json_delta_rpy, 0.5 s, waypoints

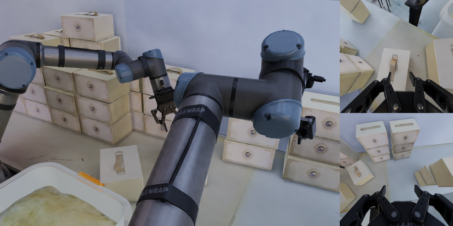R 373 -545 420, 48 -2 -88, -3 -100 1, 87. L 517 -97 219, -7 -38 -92, -74 64 -20, 58. Camera -316 -666 831, 72 51 -47, 58 -82 0

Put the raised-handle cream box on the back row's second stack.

{"left": {"position": {"x": 23.0, "y": -54.4, "z": -20.6}, "rotation": {"roll": -2.5, "pitch": -1.8, "yaw": -10.7}, "grip": 0.64}}
